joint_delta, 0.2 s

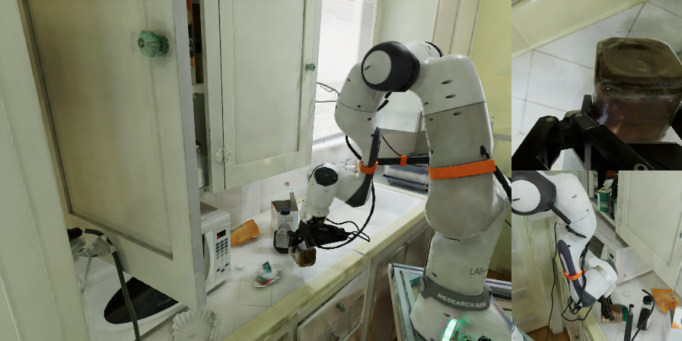R joints -33 19 -5 -142 -115 175 131, 379 -242 100, 20 -32 -93, 82 57 -2, 68. Camera 251 682 684, 30 -91 -30, -95 -31 0

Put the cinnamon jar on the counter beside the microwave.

R450551546534409487602460
